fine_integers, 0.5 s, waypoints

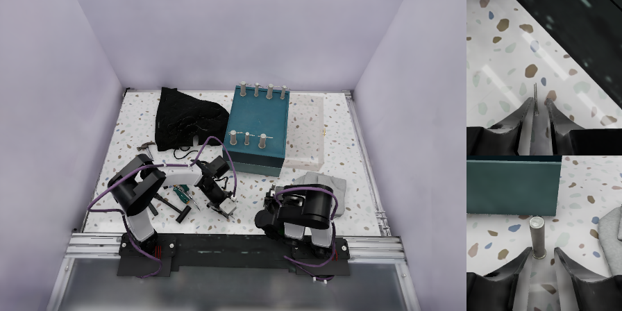R 211 -157 26, 99 -9 -12, -9 -100 1, 27. L 116 18 19, -53 -59 -60, -74 67 0, 13. Camera -184 -15 979, 50 2 -87, 2 -100 -1
21068,-15682,2616,22944,-902,20391,2661,11573,1821,1886,9133,-20667,4558,1323

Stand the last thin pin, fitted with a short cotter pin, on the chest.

21002,-14795,2569,23489,-595,20476,2740,12378,1873,1212,9268,-20732,4519,1298
